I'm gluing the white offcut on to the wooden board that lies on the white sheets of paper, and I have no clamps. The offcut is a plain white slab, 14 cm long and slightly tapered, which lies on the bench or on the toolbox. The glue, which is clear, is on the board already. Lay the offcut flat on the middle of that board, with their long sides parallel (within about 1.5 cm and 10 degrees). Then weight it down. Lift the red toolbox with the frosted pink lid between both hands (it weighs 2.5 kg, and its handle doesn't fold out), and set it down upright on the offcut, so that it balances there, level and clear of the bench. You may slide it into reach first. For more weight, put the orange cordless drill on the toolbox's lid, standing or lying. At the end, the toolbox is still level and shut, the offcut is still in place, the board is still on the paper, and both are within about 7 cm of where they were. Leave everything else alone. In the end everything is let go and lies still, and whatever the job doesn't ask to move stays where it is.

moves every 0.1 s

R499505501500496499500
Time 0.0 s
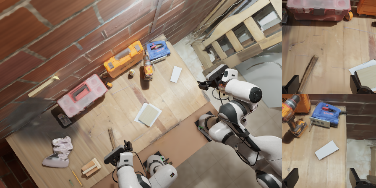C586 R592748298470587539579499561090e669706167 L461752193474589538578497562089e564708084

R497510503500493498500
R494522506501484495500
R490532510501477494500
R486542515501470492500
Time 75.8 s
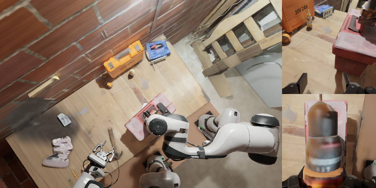C586 R514743230502600499567498426061e631679215 L443781188542560568587494451066e508707074

R502494500
hold
R498504501
R496505502
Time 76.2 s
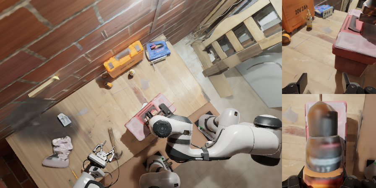C586 R515742230500600500567500425061e634679214 L443781188542560568587494451066e508707074

R496503502
R496500501
R496499501
R496499500
R496499500
R497509500
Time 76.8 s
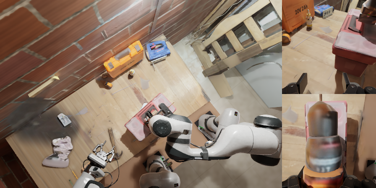C586 R515742231500600500566500425061e634679214 L443781188542561568587494451066e508707074

R498518501
R499522501
R501523500
R503521500
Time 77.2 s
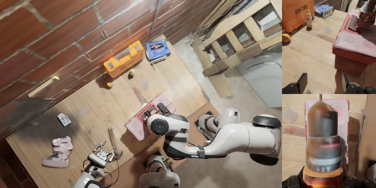C586 R513748231500600500566500425061e633679215 L443781188542561568587494451066e508707074

R504517499
R505515499
R505514498
R505510498
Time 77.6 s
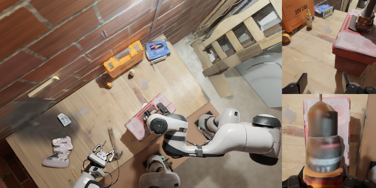C586 R513752231501600500566500425061e632679215 L443781188542561568587494451066e508707074

R505507498
R505504498
R505503498
R505503498
R505503498
R505503498
R505503498
R505502498500499500529
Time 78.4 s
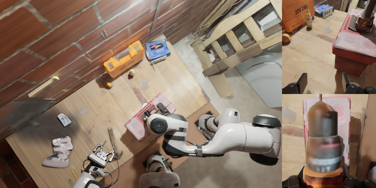C586 R513752231500600500566500425061e633679215 L443781188542561568587494451066e508707074

R505501498500499500529
R504501498500499500529
R504501498500500499523
R504497498500500498509
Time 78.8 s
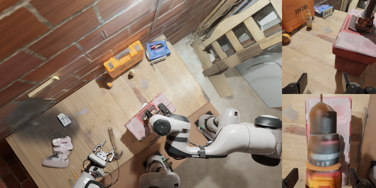C586 R514749231497600501567503425090e635679214 L443781188542561568587494451066e508707074

R504492499499500497500
R504478499499500496500
R504464499499500495500
R507455502498500495500
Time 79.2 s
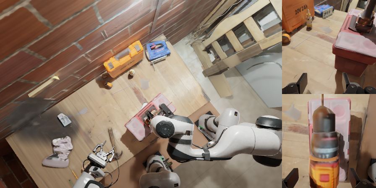C586 R514742230496600502567504426090e636679214 L443781188542561568587494451066e508707074

R510451504498500495500
R528461515498500494500
R544472524498500494500
R555486531499501494500
